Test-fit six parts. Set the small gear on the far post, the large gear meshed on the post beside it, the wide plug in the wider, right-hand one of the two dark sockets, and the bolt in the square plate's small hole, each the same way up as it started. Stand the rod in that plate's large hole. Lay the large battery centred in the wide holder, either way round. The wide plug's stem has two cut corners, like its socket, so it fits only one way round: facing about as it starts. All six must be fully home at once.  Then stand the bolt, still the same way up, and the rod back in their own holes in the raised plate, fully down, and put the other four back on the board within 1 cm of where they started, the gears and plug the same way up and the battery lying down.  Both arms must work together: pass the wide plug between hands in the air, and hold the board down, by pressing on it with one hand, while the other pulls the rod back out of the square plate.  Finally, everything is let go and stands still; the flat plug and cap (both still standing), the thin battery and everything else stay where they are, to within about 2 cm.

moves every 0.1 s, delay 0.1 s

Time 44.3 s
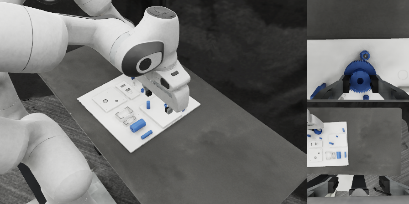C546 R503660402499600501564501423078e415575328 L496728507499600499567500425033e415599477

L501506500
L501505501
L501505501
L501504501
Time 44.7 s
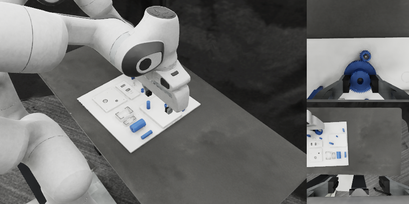C546 R503660402499600501564501423078e415575328 L496730507499600499567500425033e416600477

L501502500
hold
hold
hold
L500502501
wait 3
L500501501500500500517
L500500501500500500517
L501490500500500500513
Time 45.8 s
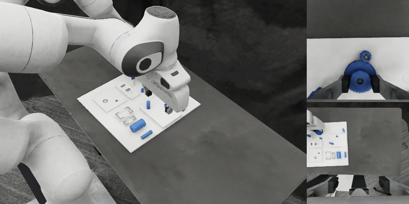C546 R503660402499600501564501423078e415575328 L496730507499600499567500425044e416600477

L501479498
L509474488
L515478477
L527490463
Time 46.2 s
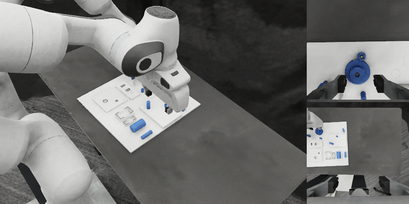C546 R503660402499600501564501423078e415575328 L499723505499600499566500425048e415598475

L533497458
L538500455
L539500454
L538498454500499500500
